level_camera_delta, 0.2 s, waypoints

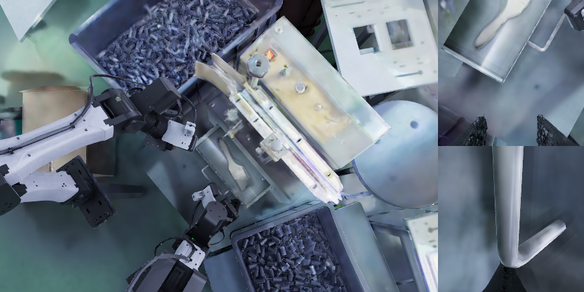R 55 930 -33, 57 70 42, 54 -71 45, 0. L -109 777 143, 39 91 -14, -34 0 -94, 39. Camera 953, 0 99 16, 100 0 0

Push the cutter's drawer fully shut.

R540484545512495488500 L500500500500500500501
